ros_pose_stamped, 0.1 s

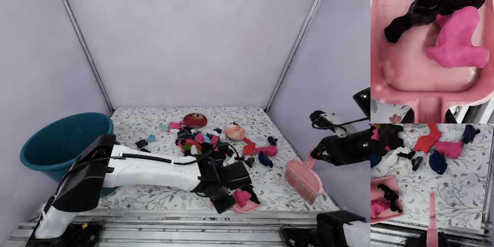R 160 -370 251, 43 8 -90, 18 -98 0, 8. L 117 -119 44, 15 -34 -93, -92 -40 0, 26. Camera -92 8 579, 77 2 -64, 2 -100 -1
right_pose: {position: {x: 0.1597, y: -0.3701, z: 0.2510}, orientation: {x: -0.970, y: -0.087, z: -0.226, w: 0.022}}
right_gripper: {position: 0.0075}
left_pose: {position: {x: 0.1173, y: -0.1187, z: 0.0441}, orientation: {x: 0.821, y: -0.538, z: 0.160, w: 0.103}}
left_gripper: {position: 0.0255}

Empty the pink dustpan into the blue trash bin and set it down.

right_pose: {position: {x: 0.1723, y: -0.3737, z: 0.2696}, orientation: {x: -0.961, y: -0.101, z: -0.255, w: 0.027}}
right_gripper: {position: 0.0000}
left_pose: {position: {x: 0.1174, y: -0.1189, z: 0.0442}, orientation: {x: 0.821, y: -0.538, z: 0.161, w: 0.104}}
left_gripper: {position: 0.0000}
